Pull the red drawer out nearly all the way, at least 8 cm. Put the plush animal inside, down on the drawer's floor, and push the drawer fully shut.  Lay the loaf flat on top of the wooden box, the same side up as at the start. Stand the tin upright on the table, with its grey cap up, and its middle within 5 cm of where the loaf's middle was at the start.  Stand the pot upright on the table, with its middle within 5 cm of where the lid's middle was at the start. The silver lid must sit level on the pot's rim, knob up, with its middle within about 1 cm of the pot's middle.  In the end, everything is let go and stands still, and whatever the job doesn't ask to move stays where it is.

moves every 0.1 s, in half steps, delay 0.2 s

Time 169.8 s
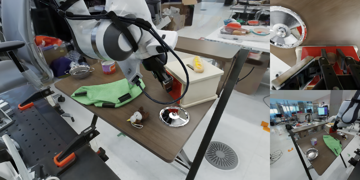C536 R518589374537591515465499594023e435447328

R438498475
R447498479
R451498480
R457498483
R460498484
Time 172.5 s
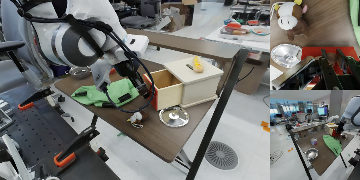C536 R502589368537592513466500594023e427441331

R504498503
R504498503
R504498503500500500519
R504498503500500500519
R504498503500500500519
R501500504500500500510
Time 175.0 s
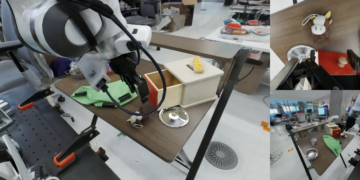C536 R497580353525596515448501585062e432428312

R476484469497486505500
R480484469499488506500
R482484470499488504500
R482484470499488504500
R482486470499488504500
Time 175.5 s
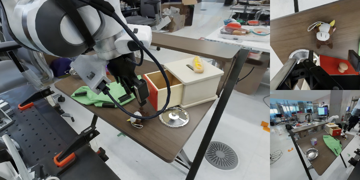C536 R495579349521597515441500581065e433426305

R482486478500490502500
R485486483500494502500
R486488489
R487488491
R487488491
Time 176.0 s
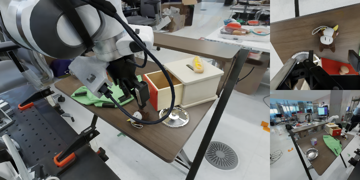C536 R494579346519597515438500579065e434425301

R489488492
R491490492
R493492494
R495496497
hold
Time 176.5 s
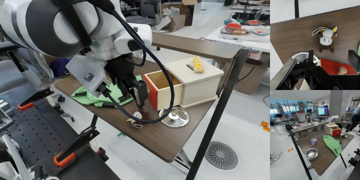C536 R493577345518597515437500578065e434424300

hold
hold
R502502502
R504502503
R504502503
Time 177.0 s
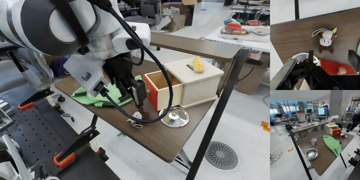C536 R492577345518597515437500578065e433423299

R504502503
R504502503
R504502503
R504502503
R507522506500506500495
R513542509500514500495
R516560511500516498492
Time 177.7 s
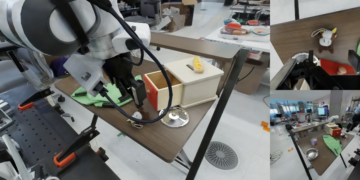C536 R492577345518597515439499579062e434424301

R520570514500516498500
R523570517501512496500
R523562515501510496500
R526552511501508496500
R525542507501506496500
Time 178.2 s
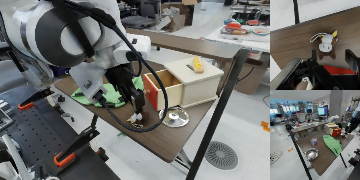C536 R492585347518598513444499583056e436429306

R524536505503504495500
R522532504503502495500
R518532504
R518532504
R518528504
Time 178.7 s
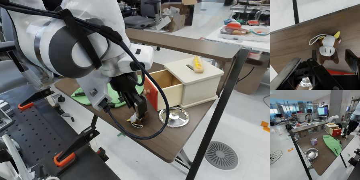C536 R494590348518597513446499584056e439434309

R516524503
R514518501
R514514501
R514512501
R512510500
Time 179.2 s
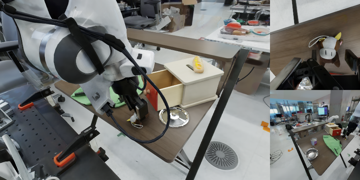C536 R495593348518597513446499584056e440436310

R510510500
R506508501
R504504499
hold
hold
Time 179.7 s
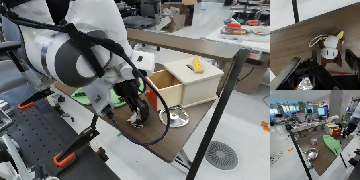C536 R496594348520597513447499585056e441437312

hold
hold
hold
hold
R498498500500500500460
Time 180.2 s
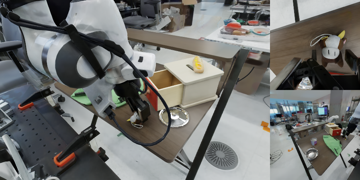C536 R496594348521597513446500584056e441438312

R498498500500500502460
R498498500500500502460
R498498500500500502460
R498498500500500502469
R498498500500500502475
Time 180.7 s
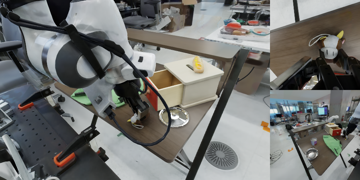C536 R496594348521597513446500584025e441438312

R498498502500500502475
R498498502500500500475
hold
hold
hold
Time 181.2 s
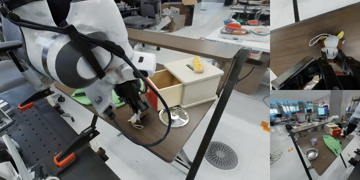C536 R496594348520597513446500584025e440436310

hold
R499470504497504504490
R503442507497506505490
R508398512496510509490
R513364515496514511490
R525350526493518513490
R535350538492520517490
R544392554492520517490
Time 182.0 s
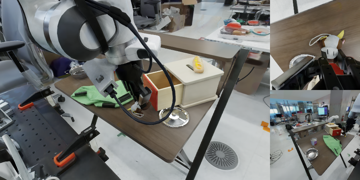C536 R499579352515598510450499586025e436428306

R552436566492520517490
R555476568495518515490
R550502557496516511490
R548518555498514510490
R545526552498514510490
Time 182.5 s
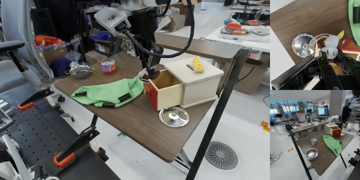C536 R507560362507600503458500591025e431422302

R543526550498514508490
R539524547496512507490
R534524542497512505490
R530522535499510504490
R527522530499510504490
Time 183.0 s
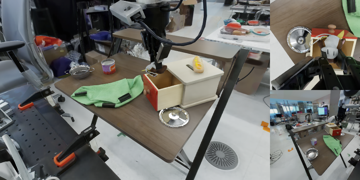C536 R512561368502600501461500592025e435427305

R525522526499510504490
R523520525497510504490
R523520525497510504490
R520522522500510502490
R517522518500508502490
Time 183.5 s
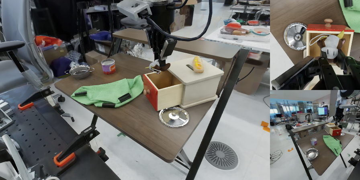C536 R514561371500600500463500593024e437430307

R512522513500508502490
R511522508500506502490
R509520508500506500490
R509520508500506500490
R507518507
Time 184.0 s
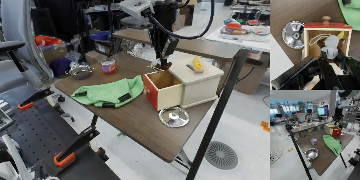C536 R516561372500600500465500594024e438432308

R507514506
R505508503
R504502499
R503498496
R503496496
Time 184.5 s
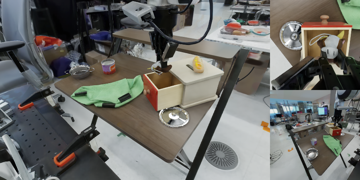C536 R516564374499600500467500594024e439434309

R500496498
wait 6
R504520501
R510542502
R514572503
R517592506
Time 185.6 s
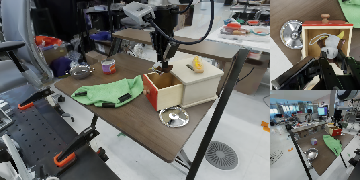C536 R517564373500600500467500594024e440435310

R521596508
R520574510
R518562512
R514552511
R513546509
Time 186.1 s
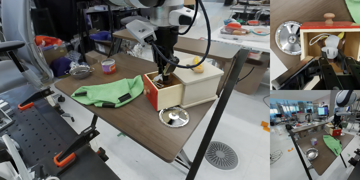C536 R518578373499600500468499595024e444442312

R511544506
R509540504
R509538504
R509536504
R509534504
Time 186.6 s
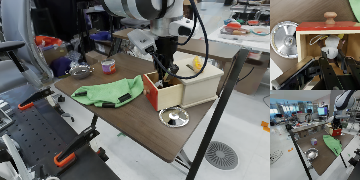C536 R518583373499600501468499595024e445446314

R509534504
R509530504
R509524504
R511518504
R509514504
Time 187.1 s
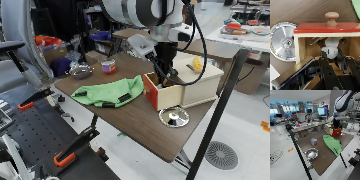C536 R518586373499600501468499595024e446448314

R509514504
R508512502
R506510501
R504506501
hold
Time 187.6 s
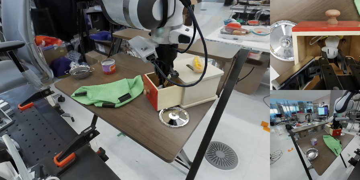C536 R519588374500600500467500594024e447449315

hold
hold
hold
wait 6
R498498500500502500514
R498498500500502500510
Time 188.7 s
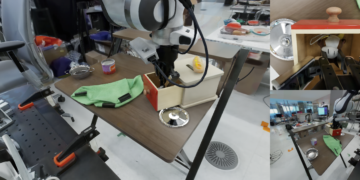C536 R519588374500600500466500594023e447450315

R498498500500500500510
hold
hold
hold
hold
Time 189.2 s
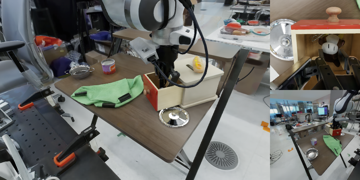C536 R519588374500600500467500594033e446449315

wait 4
R496472499
R495444497
R477414491504500491500
R457392481506500483500
R431410470510502471508
R408434459512502464508
R396474448511502457516
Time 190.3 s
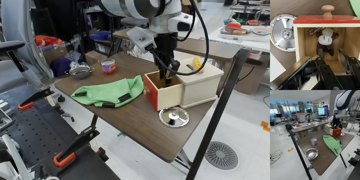C536 R517575375511599506466499594038e439440315

R391502445513502456510
R409534455512504460511
R431558466513504464500
R463560480510502469500
R517566497508502473500
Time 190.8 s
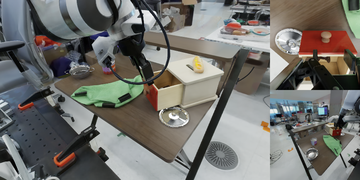C536 R501576369535593513466499594055e426432323

R564566509505502476500
R573550511502502482500
R596532522501500486500
R608518532500500490500
R598508532502500492500
